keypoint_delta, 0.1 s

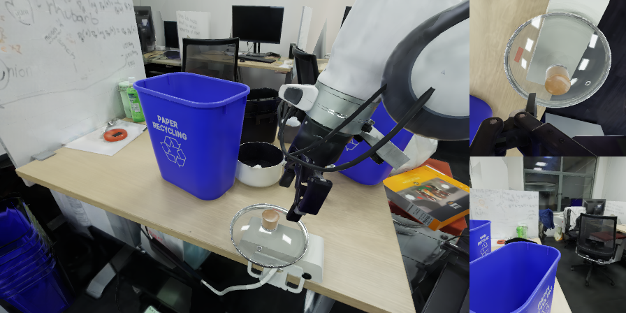R 107 296 312, -24 97 0, -3 -1 -100, 88. Camera 469, 2 54 84, 100 -3 0

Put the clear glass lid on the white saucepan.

R495497504494497502496499502
